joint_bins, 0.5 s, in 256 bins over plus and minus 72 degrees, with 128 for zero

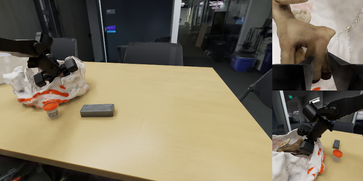R joints 38 128 112 -32 5 -25, 476 355 75, 58 34 -74, 76 -54 35, 20. Camera 170 -320 339, 71 54 -45, 60 -80 -2

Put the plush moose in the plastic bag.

128 128 130 127 128 128 173
